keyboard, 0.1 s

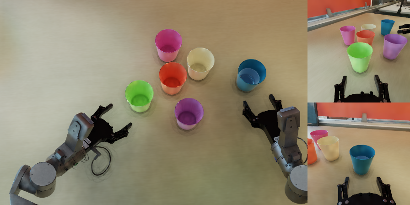R 292 1021 367, -25 31 92, 97 0 26, 69. L -97 1018 323, 67 31 67, 71 0 -70, 69. Camera 1071, 0 94 34, 100 0 0

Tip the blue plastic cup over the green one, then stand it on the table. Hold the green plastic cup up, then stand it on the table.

esc
